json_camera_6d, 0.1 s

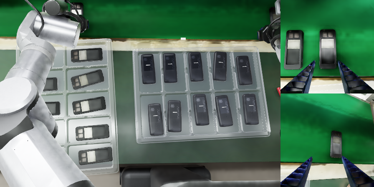R 465 -233 869, 16 -48 86, 96 -14 -26, 73. L -234 -249 881, -6 -37 93, 100 -1 6, 57. Camera 862, 6 -19 -98
{"right": {"position": [0.465, -0.233, 0.869], "rotation": [-0.249, -0.863, -0.440, 0.955, -0.144, -0.259], "gripper": 0.073}, "left": {"position": [-0.234, -0.249, 0.881], "rotation": [0.009, -0.929, -0.371, 0.998, -0.014, 0.060], "gripper": 0.057}}

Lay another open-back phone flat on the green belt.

{"right": {"position": [0.431, -0.221, 0.862], "rotation": [-0.279, -0.837, -0.470, 0.956, -0.197, -0.217], "gripper": 0.074}, "left": {"position": [-0.239, -0.231, 0.860], "rotation": [-0.087, -0.938, -0.335, 0.993, -0.108, 0.043], "gripper": 0.056}}
